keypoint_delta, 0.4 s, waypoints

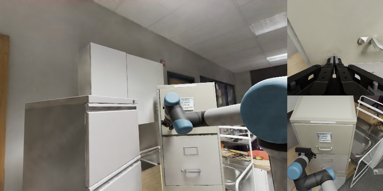R 169 124 901, 11 58 81, 99 0 -13, 1. Camera 616, 0 -10 100, 100 5 0

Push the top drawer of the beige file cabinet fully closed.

R501499508504500500495500501
